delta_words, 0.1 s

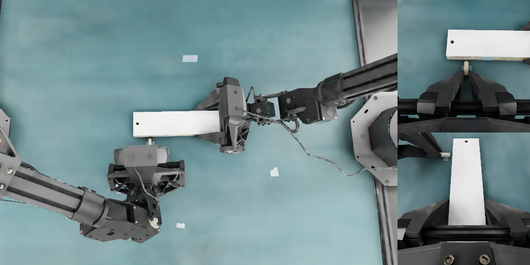R 39 756 188, -83 56 -4, -4 0 100, 53. L -68 754 124, -4 65 76, 100 0 5, 6. Camera 769, 5 98 21, 100 -5 0

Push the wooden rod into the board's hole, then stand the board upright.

R right 1 down 2 away 1 tipaway 0 close 14 L left 1 up 1 tipaway 0 close 6
